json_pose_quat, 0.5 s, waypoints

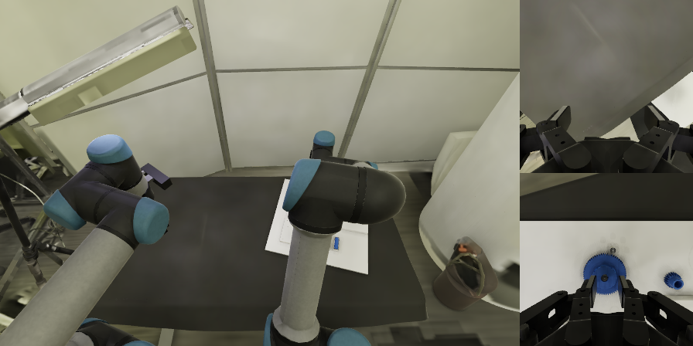R 641 -308 57, 0 0 -100, -31 -95 0, 27. L 331 247 320, 2 -2 -100, -66 -75 0, 85. Camera -113 -48 970, 69 -2 -72, -5 -100 -2
{"right": {"position": [0.641, -0.308, 0.057], "rotation": [0.000, 0.987, -0.158, 0.002], "gripper": 0.027}, "left": {"position": [0.331, 0.247, 0.320], "rotation": [0.005, 0.935, -0.354, 0.015], "gripper": 0.085}}

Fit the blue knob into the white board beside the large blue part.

{"right": {"position": [0.602, -0.398, 0.053]}}
